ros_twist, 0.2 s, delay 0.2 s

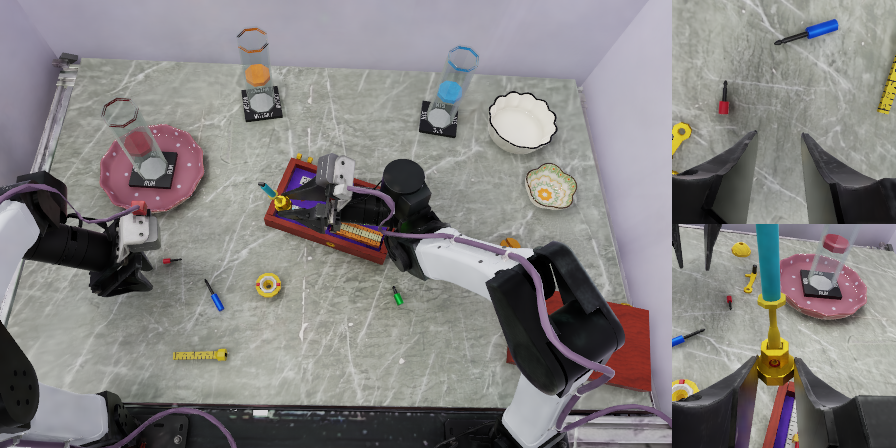R 347 61 152, 10 99 -4, 98 -9 16, 26. L 247 290 77, 6 -68 -73, -96 -24 15, 34. Camera 11 12 851, 40 -4 -92, 1 -100 5

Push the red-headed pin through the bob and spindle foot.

right_twist: {linear: {x: 0.000, y: 0.000, z: 0.000}, angular: {x: 0.00, y: 0.00, z: 0.00}}
right_gripper: {position: 0.011}
left_twist: {linear: {x: 0.013, y: -0.003, z: -0.004}, angular: {x: 0.00, y: -0.02, z: -0.02}}
left_gripper: {position: 0.035}
